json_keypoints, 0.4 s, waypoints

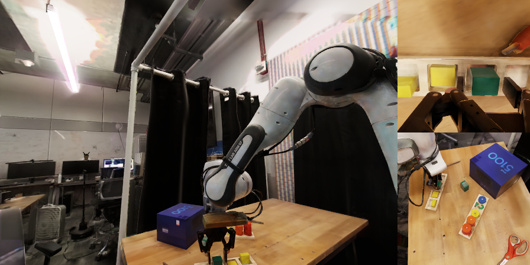R 472 193 30, 0 0 -100, 27 96 0, 50. Camera -74 489 392, 90 -41 14, -40 -91 -4
{"arm": {"points": [472.0, 192.5, 150.2, 462.3, 158.9, 30.2, 481.2, 226.4, 30.2]}}

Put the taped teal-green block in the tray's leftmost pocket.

{"arm": {"points": [509.3, 187.3, 191.8, 507.9, 149.4, 71.7, 509.8, 226.0, 72.0]}}
